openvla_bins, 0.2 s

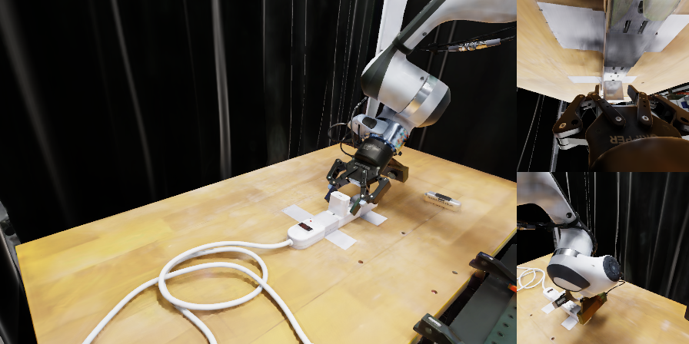R 186 75 748, -58 81 -12, 64 35 -68, 66. Camera 432, 3 -90 -43

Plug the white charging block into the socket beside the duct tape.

129 126 128 129 128 128 202
